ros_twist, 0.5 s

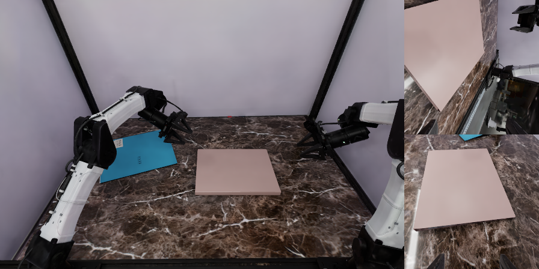R 363 -352 120, 15 82 -56, 98 -18 0, 54. L 412 77 150, -31 -83 -47, -12 -46 88, 65. Camera -185 2 657, 77 1 -64, 0 -100 -2

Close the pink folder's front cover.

right_twist: {linear: {x: 0.000, y: 0.000, z: -0.001}, angular: {x: 0.00, y: 0.00, z: 0.00}}
right_gripper: {position: 0.055}
left_twist: {linear: {x: 0.000, y: 0.001, z: 0.000}, angular: {x: 0.00, y: 0.00, z: 0.00}}
left_gripper: {position: 0.065}
